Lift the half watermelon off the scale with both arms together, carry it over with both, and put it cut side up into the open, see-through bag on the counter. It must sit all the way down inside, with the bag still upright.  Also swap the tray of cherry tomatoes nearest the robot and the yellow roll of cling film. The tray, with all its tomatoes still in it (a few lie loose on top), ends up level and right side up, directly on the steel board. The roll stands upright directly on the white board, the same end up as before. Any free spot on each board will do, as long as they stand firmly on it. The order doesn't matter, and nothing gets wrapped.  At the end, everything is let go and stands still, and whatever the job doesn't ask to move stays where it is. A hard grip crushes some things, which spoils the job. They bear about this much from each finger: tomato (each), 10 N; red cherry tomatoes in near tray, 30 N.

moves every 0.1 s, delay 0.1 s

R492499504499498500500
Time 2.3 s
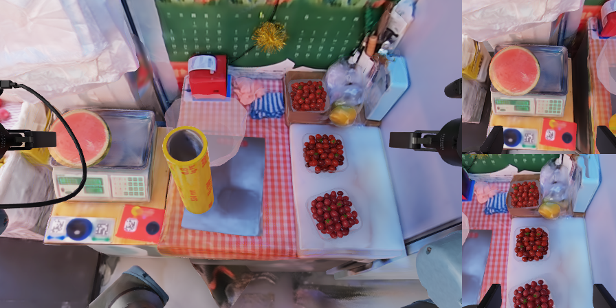C564 R588639319499586550600503496088 L405642323501588548600500500088

R470498514496493500500
R437496527491485499500
R402497535486479497500
R372500534483473496500
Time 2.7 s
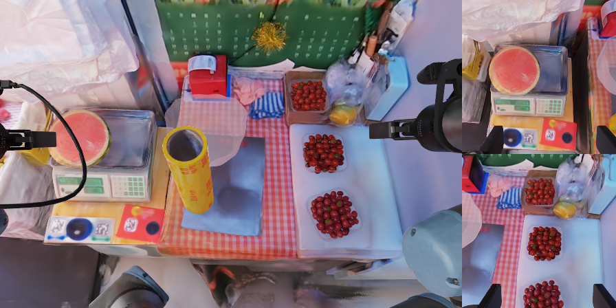C564 R574638325494590544600503508088 L405642323501588548600500500088

R349507523482471494500
R398506510488480496500
R390511497488480494500
R379516483487478492500
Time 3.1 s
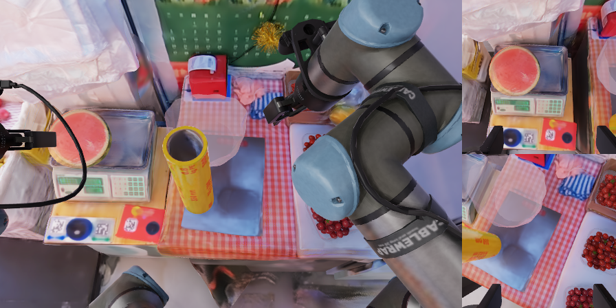C564 R530640334489597523593502537088 L405642323501588548600500500088

R390515484489480493500
R403518474491483493500
R409520466492484493500
R392523455491481491500
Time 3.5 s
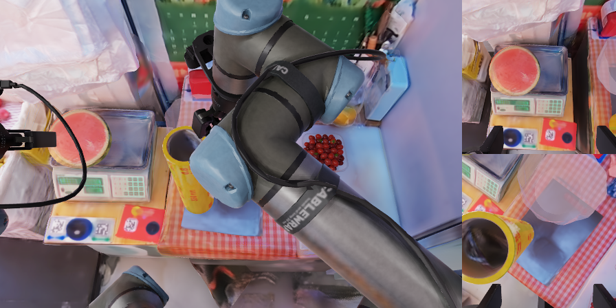C564 R492645328494599508582501558088 L405642323501588548600500500088

R434518467494488494500
R471508484497494497500
R493503497
hold
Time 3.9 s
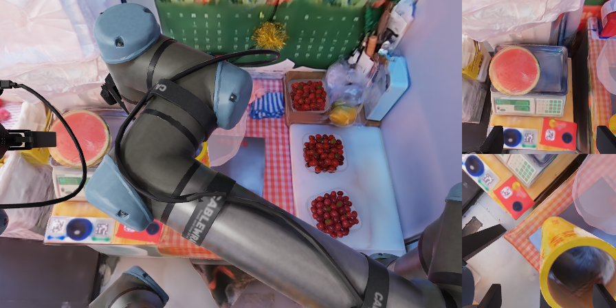C564 R469651318500600500572500569088 L405642323501588548600500500088

hold
hold
hold
R499505499500500500460
R498511498500500500460
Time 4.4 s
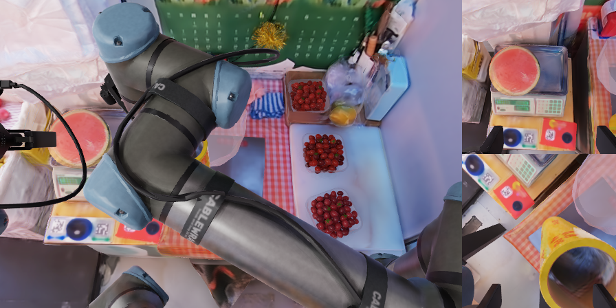C564 R469651318500600500572500569087 L405642323501588548600500500088

R499516498500500500460
R499516499500500500474
R500513499500500500489
R500512499
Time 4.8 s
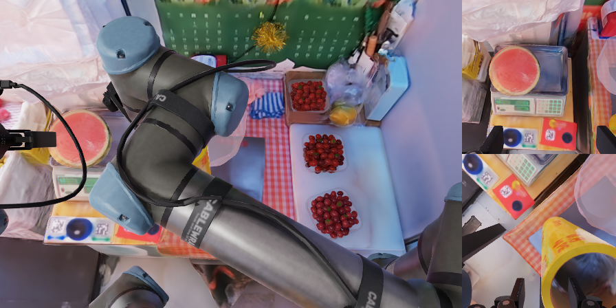C564 R468656318500600500572500569045 L405642323501588548600500500088

R500511499
R500511500
R500509500
R501508499
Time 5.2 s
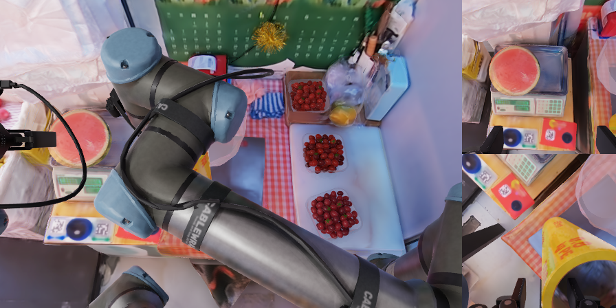C564 R468661318500600500572500569044 L405642323501588548600500500088

R501504499500500500460
R500501499500500501460
R500499500500500501460
R500499500501500501473
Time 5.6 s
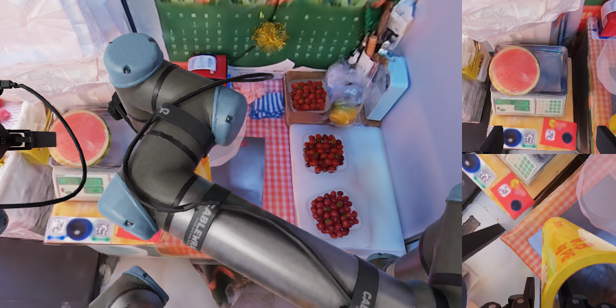C564 R468662318500600500572500569019 L405642323501588548600500500088

R501500500501500500489
R500500500500500500490
R500500500500500500490
R500500500500500500490
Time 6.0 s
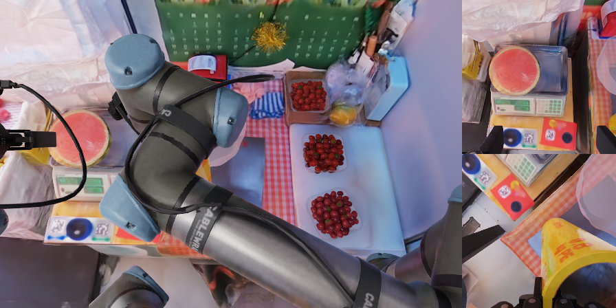C564 R468662318500600500572500569010 L405642323501588548600500500088

hold
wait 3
R500497500
R500494500
R501488499
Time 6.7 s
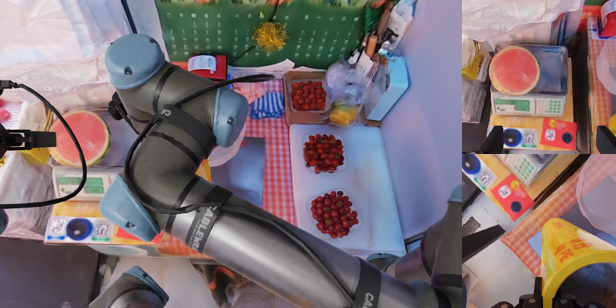C564 R468662318500600500572500569010 L405642323501588548600500500088

R501484499
R502483497
R503482497
R504483496
